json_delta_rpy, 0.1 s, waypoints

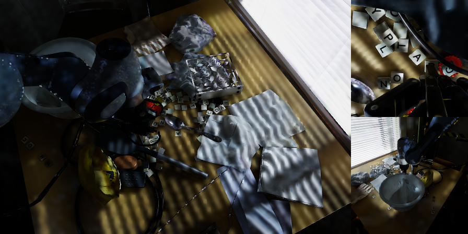R 663 -57 17, 0 0 -100, -43 90 0, 0. Camera 465 -397 768, 34 31 -89, 64 -77 -3

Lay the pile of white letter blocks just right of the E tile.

{"arm": {"position": {"x": -1.9, "y": 0.7, "z": -2.2}, "rotation": {"roll": 0.4, "pitch": -0.5, "yaw": -0.5}}}
